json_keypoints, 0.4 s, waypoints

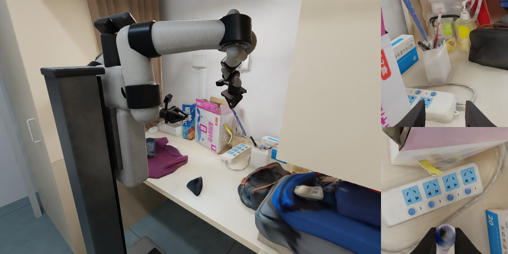R 491 -153 288, 39 25 -89, 90 -32 30, 12. L 370 51 221, 28 -96 -3, -95 -27 -13, 26. Camera -359 -616 526, 71 61 -34, 65 -76 0
{"right": {"points": [444.6, -183.4, 394.1, 477.1, -147.8, 283.0, 505.5, -158.0, 292.6]}, "left": {"points": [337.0, 166.6, 225.3, 348.3, 45.1, 218.1, 392.1, 57.5, 224.2]}}

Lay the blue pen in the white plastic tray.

{"right": {"points": [423.9, -177.7, 381.5, 438.7, -105.6, 286.2, 458.3, -107.2, 290.1]}, "left": {"points": [336.9, 166.1, 225.7, 347.4, 44.5, 218.6, 392.4, 57.2, 224.8]}}
